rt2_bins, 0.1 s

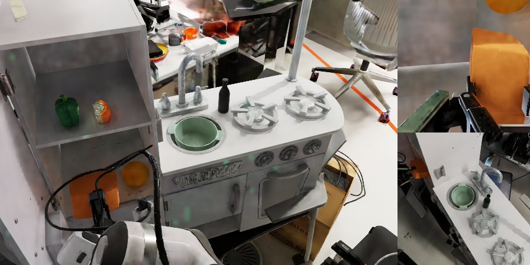R 738 297 89, 92 -28 -26, -26 6 -96, 44. Camera 213 417 737, 59 -45 -67, -60 -80 0

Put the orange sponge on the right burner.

0 124 128 132 129 131 127 243
